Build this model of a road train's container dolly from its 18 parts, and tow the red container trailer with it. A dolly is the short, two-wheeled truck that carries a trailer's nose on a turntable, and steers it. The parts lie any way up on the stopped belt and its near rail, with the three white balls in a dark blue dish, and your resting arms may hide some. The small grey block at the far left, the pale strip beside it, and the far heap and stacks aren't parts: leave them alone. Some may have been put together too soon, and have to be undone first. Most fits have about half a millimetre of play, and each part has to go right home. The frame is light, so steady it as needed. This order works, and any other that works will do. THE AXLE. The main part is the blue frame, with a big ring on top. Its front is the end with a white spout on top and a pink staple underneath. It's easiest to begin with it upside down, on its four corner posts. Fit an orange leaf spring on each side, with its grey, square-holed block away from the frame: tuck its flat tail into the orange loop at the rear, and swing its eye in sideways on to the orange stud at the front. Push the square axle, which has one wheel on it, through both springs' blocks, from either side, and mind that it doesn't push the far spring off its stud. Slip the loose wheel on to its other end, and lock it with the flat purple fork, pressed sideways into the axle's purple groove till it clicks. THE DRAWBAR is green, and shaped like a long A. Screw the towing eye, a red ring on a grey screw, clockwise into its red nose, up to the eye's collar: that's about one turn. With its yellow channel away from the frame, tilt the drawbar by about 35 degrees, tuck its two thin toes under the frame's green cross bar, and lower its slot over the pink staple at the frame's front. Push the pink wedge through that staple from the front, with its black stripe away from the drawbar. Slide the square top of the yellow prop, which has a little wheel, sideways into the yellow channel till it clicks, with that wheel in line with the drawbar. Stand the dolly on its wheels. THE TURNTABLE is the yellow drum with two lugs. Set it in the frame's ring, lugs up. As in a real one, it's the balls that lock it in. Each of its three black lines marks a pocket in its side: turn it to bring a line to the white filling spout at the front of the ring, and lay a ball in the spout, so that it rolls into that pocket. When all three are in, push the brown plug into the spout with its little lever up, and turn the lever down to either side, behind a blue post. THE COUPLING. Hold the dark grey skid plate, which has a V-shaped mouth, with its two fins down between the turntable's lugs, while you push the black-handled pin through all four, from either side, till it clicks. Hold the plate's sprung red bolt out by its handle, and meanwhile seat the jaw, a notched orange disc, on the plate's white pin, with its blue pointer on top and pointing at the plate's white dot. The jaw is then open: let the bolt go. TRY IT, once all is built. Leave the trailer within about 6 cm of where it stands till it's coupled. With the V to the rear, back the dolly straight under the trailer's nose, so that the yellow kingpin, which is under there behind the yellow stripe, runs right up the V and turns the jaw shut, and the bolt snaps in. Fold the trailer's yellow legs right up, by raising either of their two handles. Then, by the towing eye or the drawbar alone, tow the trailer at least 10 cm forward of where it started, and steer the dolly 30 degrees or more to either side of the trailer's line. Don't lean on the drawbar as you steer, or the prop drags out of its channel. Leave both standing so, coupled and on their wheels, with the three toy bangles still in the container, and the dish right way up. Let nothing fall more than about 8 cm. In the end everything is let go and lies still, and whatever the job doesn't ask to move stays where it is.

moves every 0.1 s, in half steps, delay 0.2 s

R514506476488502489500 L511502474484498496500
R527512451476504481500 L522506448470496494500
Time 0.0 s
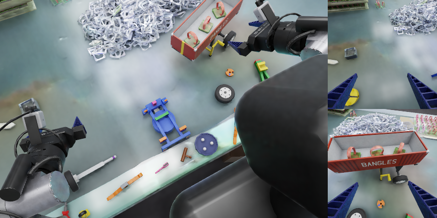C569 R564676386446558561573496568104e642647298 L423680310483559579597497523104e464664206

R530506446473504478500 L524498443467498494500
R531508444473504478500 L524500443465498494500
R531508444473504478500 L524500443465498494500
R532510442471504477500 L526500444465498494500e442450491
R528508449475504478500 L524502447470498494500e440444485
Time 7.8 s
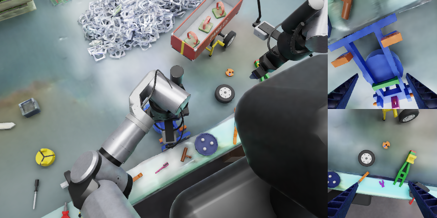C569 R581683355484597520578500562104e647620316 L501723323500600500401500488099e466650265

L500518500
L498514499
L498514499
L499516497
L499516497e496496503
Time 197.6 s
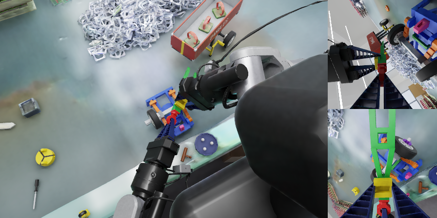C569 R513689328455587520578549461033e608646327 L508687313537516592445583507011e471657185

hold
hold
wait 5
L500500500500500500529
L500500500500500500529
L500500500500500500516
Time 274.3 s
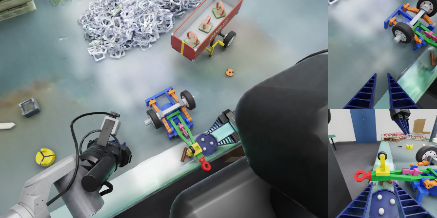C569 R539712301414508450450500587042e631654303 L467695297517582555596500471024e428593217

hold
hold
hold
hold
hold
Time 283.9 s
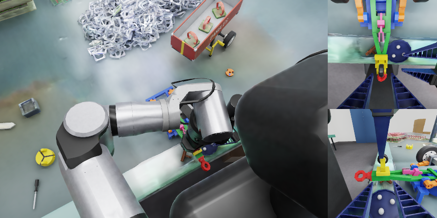C569 R539712301414508450450500586042e631654304 L528700295500600499586500551038e461620280

L442494500516502486528e413508433
L446494500517502484509e416510422
L441492501519502480500
L448494501513500487500
L449494499516500486500
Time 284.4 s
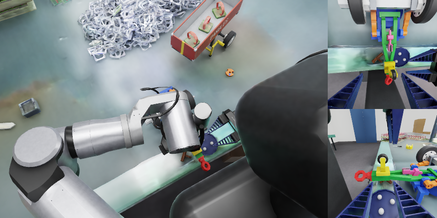C569 R539712301414508450450500586042e631654304 L513697298514598516585480548080e444618265

L440492503521502481500
L449496499513500487500
L452494502515498488500
L441492506520500483500
L448496501513498487500
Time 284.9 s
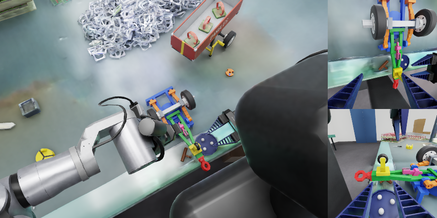C569 R539712301414508450450500586042e631654304 L500695299527591530582462543080e431613241

L447496502513498487500
L438494507520500483500
L441500506515496488500e498482438
L443500502513496488500
L444494505516500486500
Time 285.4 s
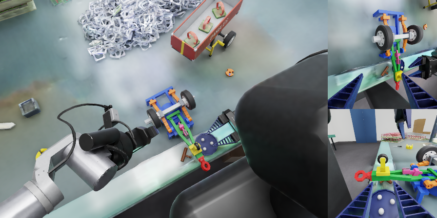C569 R539712301414508450450500586042e631654304 L486694300539581543576445535080e427606222

L434498507515496488500
L448498505512496490500
L457500505508496493500
L469498504507498495500
L474498503507498495500
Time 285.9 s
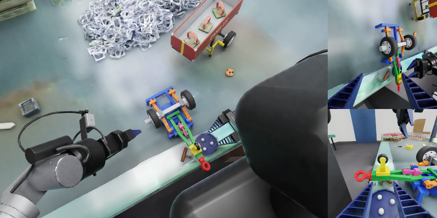C569 R539712301414508450450500586042e631654304 L474693301547571553570433527080e428605213

L479498501504500496500
L484500501502500496500
L485498503504498497500
L487500503504498497500
L488500501502500496500
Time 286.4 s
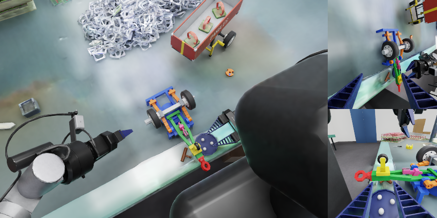C569 R539712301414508450450500586042e631654304 L469692302549566556567430524080e428607210

L488498501503500495500
L490498502
hold
hold
hold
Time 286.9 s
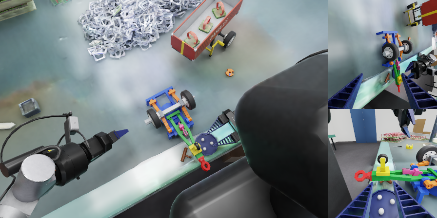C569 R539712301414508450450500586042e632653304 L467692302551564557566428523080e428608209

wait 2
R496486503514498503500
R496472504531494505500
R493464505537494507500
R491464504536494509500
R492468503535492506500
R491470504535492506500
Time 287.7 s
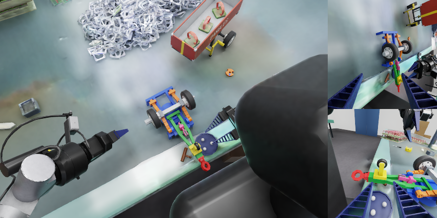C569 R538707303415517449447477582042e637648305 L467692302551564557565428523080e428608209

R489474508537492507500
R489480508536490505500
R487484509536488505500
R485484512536488505500
R484486514536488505500
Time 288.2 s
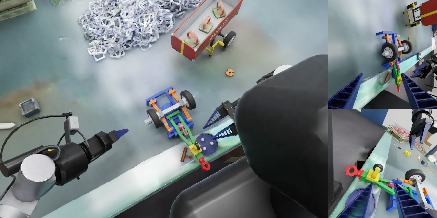C569 R535701305419530450442450564042e641642307 L467692302551564557565428523080e428608209

R485486512536488505500
R485488512534488504500
R485488512534486504500
R483490512535484502500
R484492510535484502500
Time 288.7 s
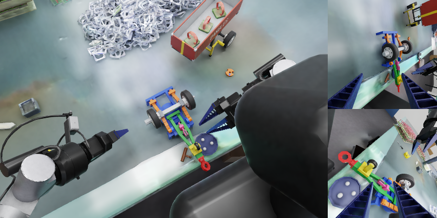C569 R532699309423543453438432539042e641637312 L467692302551564557565428523080e428608209

R484494510533482501500
R486498511531482500500
R485498512531480500500
R486498511530480497500
R484498510530480497500
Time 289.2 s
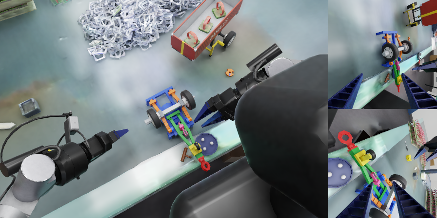C569 R528698312430557457435424506042e638634318 L467692302551564557565428523080e428608209

R485500508532478498500
R487500509530478497500
R484498510528478498500
R484500510528476498500
R484500510529476497500
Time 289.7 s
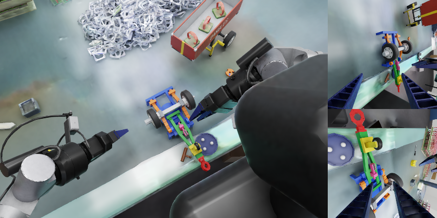C569 R524698315440570463435429472042e632632324 L467692302551564557565428523080e428608209

R482500509527474496500
R482498509525472495500
R485500512525472495500
R485500512525474495500
R485502512524474492500
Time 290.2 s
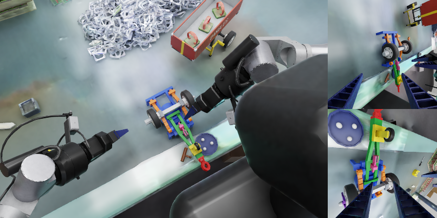C569 R520698318451581468443443441042e623631330 L467692302551564557565428523080e428608209

R485502512524472492500
R484500514523472494500
R485502512523472494500
R485502512522470493500
R485502512520468492500
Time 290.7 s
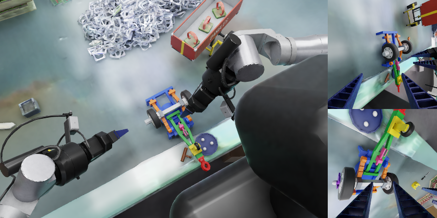C569 R517698322463590477458462418042e613630336 L467692302551564557565428523080e428608209

R486504515519468494500
R487504513517468493500
R487504513516470490500
R485504512516470490500
R487504513515468492500
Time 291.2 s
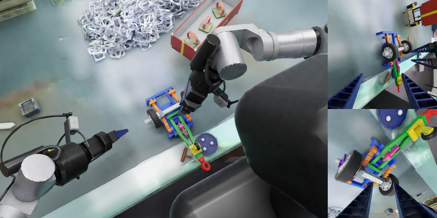C569 R513699325476596483483479404042e601628339 L467692302551564557565428523080e428608209

R487504516515468492500
R488506514514468489500
R487506512513466491500e453500499
R488506510513466491500e457502496
R489504508511470492500
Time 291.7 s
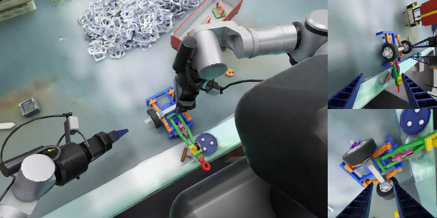C569 R510700328488599491513492401042e589626340 L467692302551564557565428523080e428608209

R493502505507482495500
R496506507505480494500
R496508507507470490500
R495508506507466490500
R495508506509466491500
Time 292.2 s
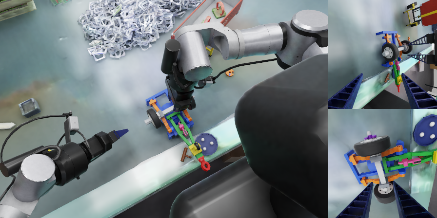C569 R508701329496600496537498407042e581625339 L467692302551564557565428523080e428608209

R498506504505482494500
hold
hold
hold
hold
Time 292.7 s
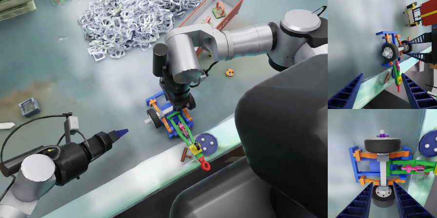C569 R508702330500600500550500413042e576624339 L467692302551564557565428523080e428608209

hold
R500518500
R500532500
R503532499
R501526498
R500524500
R501522498
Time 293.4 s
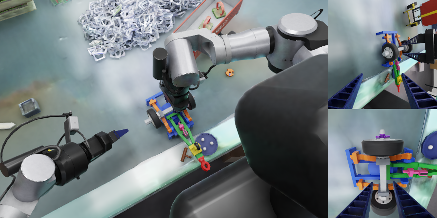C569 R508708330500600500550500414042e575626338 L467692302551564557565428523080e428608209

R502518501
R500514500
R500514500
R501514498
R501516498
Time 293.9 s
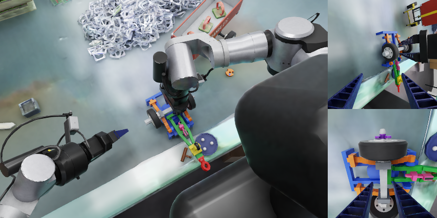C569 R508712330500600500550500414042e575628337 L467692302551564557565428523080e428608209

R500512500
R500506500
hold
hold
hold
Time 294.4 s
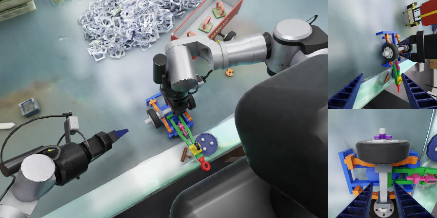C569 R508714330500600500550500413042e575629336 L467692302551564557565428523080e428608209

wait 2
R500500500500500500460
R500500500500500500460
R500500500500500500472
R500500500500500500487
R500500500500500500487
R500500500500500500487
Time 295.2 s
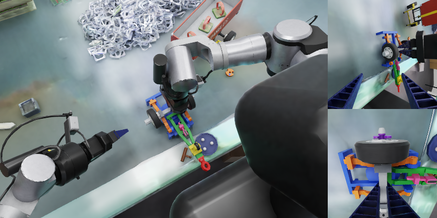C569 R508714330500600500550500413014e576629337 L467692302551564557565428523080e428608209

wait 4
R500472500
R500442500
R494426504497502510490
R488430505496504521490
R493454505492506529490
R493472501487504534490
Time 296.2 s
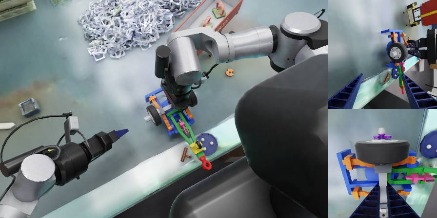C569 R508703331495600498549501413014e581626339 L467692302551564557565428523080e428608209

R498484504487504534490
R494484504486506536490e584528489
R495484502486506536490e581530483
R495482502486506536490
R494482504486504536490
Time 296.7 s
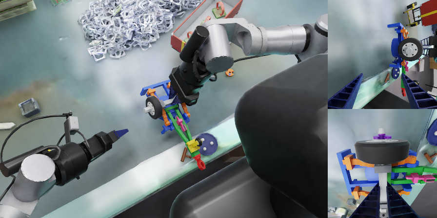C569 R507699331464593488544505410014e600629338 L467692302551564557565428523080e428608209

R496484504486504536490
R496484504485506535490
R496484507485506535490
R495484509486506536490
R496484512485506535490
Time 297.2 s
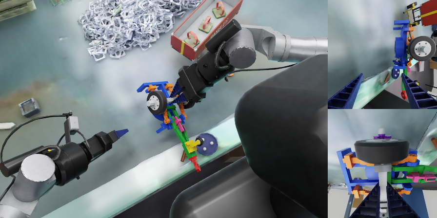C569 R506696331437575477541507409014e616636331 L467692302551564557565428523080e428610209

R495484509485506535490 L520498514505504487500
R493482510485506535490 L538494526509508473500
R495484511483506534490 L539494529510508467500
R496484512483506534490 L533494528510506467500
R496482512483504534490 L532494530510506467500
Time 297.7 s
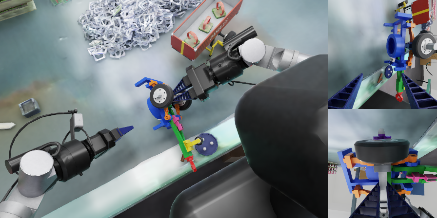C569 R506693332417548471536507407014e620647321 L474690306564552557554417515080e430619212

R496482512483504534490 L532494530507508468500
R496480512480504535490 L532494530507508468500
R499480511480504535490 L533490532507508468500
R498478513482504531490 L530492529506508470500
R498480513485502526490 L525494526505508476500
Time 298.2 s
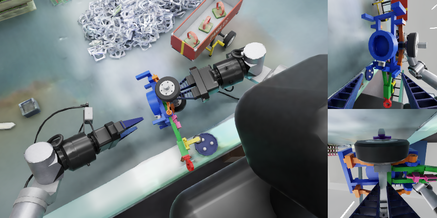C569 R505690333407517468533503406014e613658313 L484688312580525554526404505080e435636221

R496480512489502521490 L519498521503506481500
R495484509494502512490 L509498513501502489500
R497488505497500505490 L506498510502502492500
R497484505 L511496510503504490500
R496484504 L512498511503504490500
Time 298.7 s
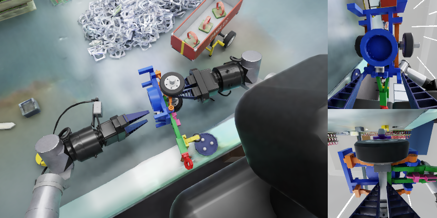C569 R506689334405502468531499405014e606661311 L489687316586510551511401501080e441645230

R496486503 L509500509502502492500
R496486503 L509498509499502493500
R499490502 L509496509499504493500
R499492502 L509496509502504492500
R500496500 L505500507
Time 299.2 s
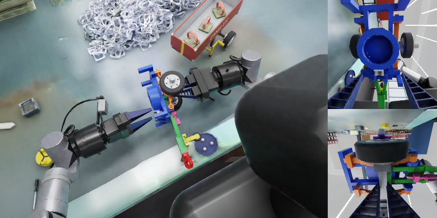C569 R505687335405501468532499405014e605661311 L492687318588502548503400500080e444648235

L500500504
L499498502
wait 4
L515502510
L526504515501498498500
L531504514
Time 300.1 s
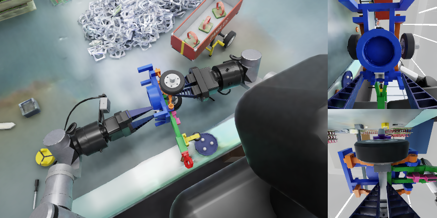C569 R505687335405500468532500405014e605661311 L493687320588500548501400500080e446650238

L525506508
L518506505
L514504503
L513502505
L513502505
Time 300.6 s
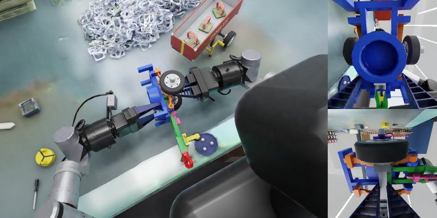C569 R505687335405500468532499405014e605661311 L498687323588499548500400499080e448651239

L513502505
L513502505
L515502505
L510502503
L504500500
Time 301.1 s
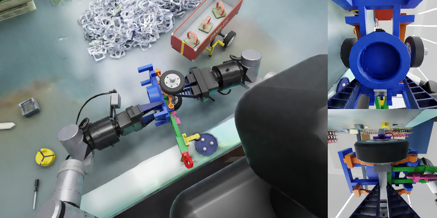C569 R505687335405500468532499405014e605661311 L501687325587499548500400499080e448652240

hold
hold
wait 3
L500500500501500498460
L500500500501500498460
L499500502500500500460
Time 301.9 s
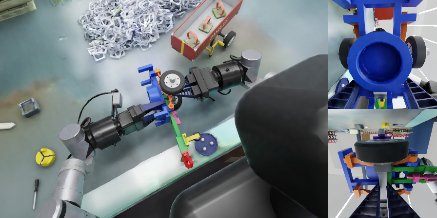C569 R505687335405500468532499405014e605661311 L502687324588499548499400499066e449652240

L500500500500500500460
L500500500500500500460
L500500500500500500460
hold
hold
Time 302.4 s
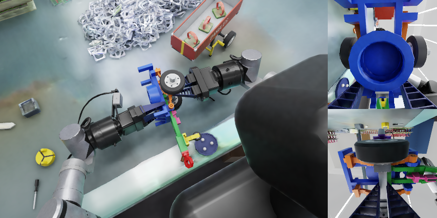C569 R505687335405500468532499405014e605661311 L502688325588499548499400499064e449652240

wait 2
R500500500500500500514
R500500500500500500508
R500500500500500500505
R500502500 L500496500
L500496500
L500496500
hold
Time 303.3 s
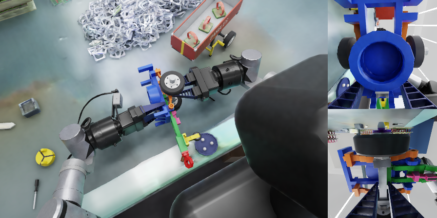C569 R505687335405500468532499405021e606661312 L502688325588499548499400499064e449652240

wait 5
R523500507
R547500517
R560502524
R559504521
R542504515518502500500
R527506509534504499500
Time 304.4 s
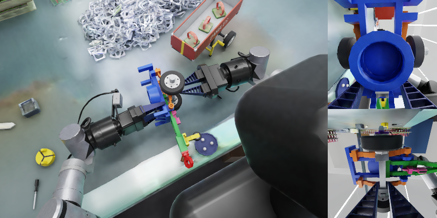C569 R515686338405500468532500405021e610659312 L502688325588499548499400499064e449652240

R519504503538502499500
R520504501537502498500
R519502503538502499500
R521504504538502499500
R519504503537500498500
